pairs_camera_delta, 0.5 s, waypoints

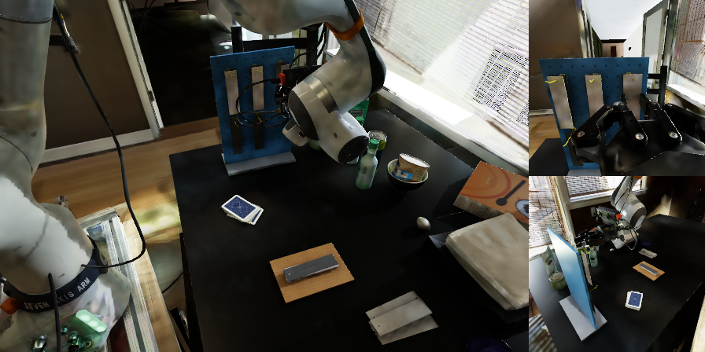R 65 -257 798, -30 -61 73, 95 -21 22, 30. Camera 626, -2 -76 -65

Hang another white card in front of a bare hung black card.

position x=-1 y=-3 z=+6 rotation rx=+0.2 ry=+0.1 rz=+0.2 grip=-30
